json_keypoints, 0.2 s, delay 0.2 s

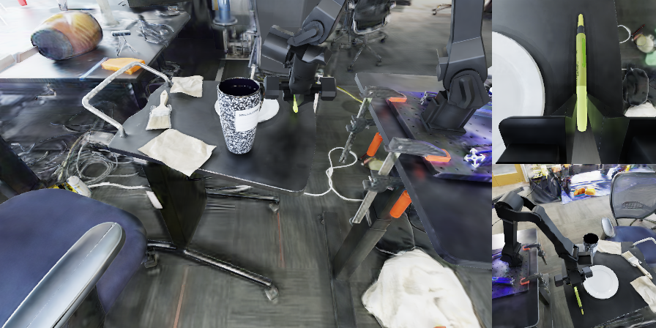R 300 -150 21, 6 -44 -90, -99 -16 1, 9. Camera 304 492 376, 16 -70 -69, -98 -22 1
{"arm": {"points": [292.7, -98.1, 128.5, 314.6, -148.0, 20.6, 285.6, -152.8, 20.9]}}

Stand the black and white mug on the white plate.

{"arm": {"points": [292.3, -97.1, 127.5, 321.4, -145.9, 19.5, 278.0, -153.1, 20.0]}}
